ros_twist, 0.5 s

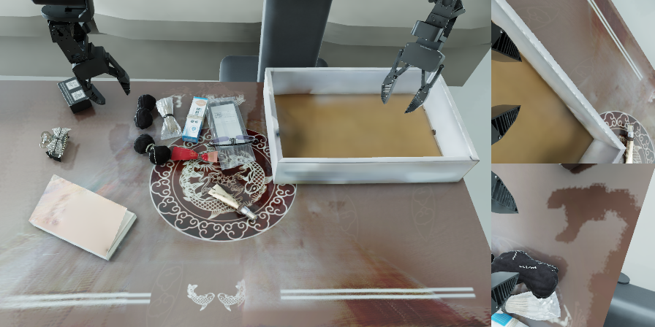R 223 -501 77, 8 28 -96, -27 93 25, 66. L 335 215 192, 50 -30 -81, -64 -76 -11, 50. Camera 934 -165 864, -54 2 -84, 0 100 3

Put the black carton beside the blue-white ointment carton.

right_twist: {linear: {x: -0.068, y: -0.235, z: 0.013}, angular: {x: -0.24, y: -0.51, z: 0.47}}
right_gripper: {position: 0.086}
left_twist: {linear: {x: 0.000, y: 0.000, z: 0.000}, angular: {x: 0.00, y: 0.00, z: 0.00}}
left_gripper: {position: 0.051}
